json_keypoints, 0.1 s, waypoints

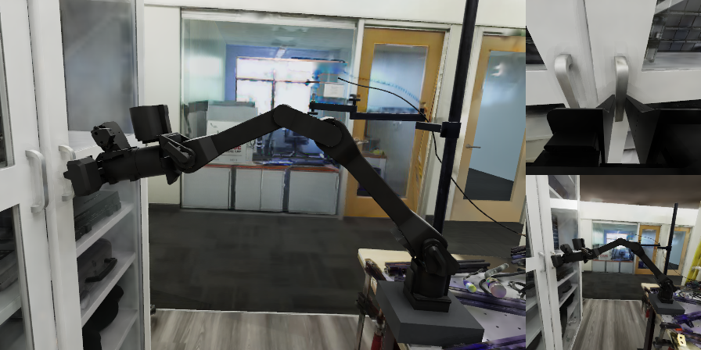R 691 -25 196, 98 -2 -21, -2 -100 0, 10. Camera 296 585 353, 4 -98 -21, -100 -5 5
{"arm": {"points": [573.7, -22.6, 221.7, 691.3, -10.2, 196.2, 690.5, -40.7, 196.2]}}

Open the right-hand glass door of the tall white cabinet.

{"arm": {"points": [540.7, -28.5, 219.2, 658.3, -21.4, 194.3, 657.8, -41.4, 194.3]}}
